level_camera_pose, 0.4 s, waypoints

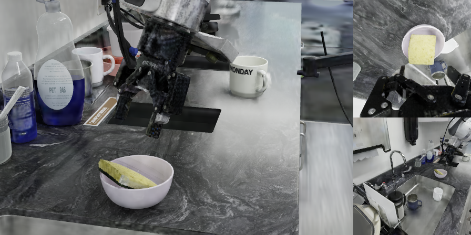R -66 321 742, -34 90 -26, 61 -1 -80, 88. Camera 448, 0 38 93, 100 0 0
R484580436466590474561499420088

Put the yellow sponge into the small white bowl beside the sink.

R484579435466591474560500420088
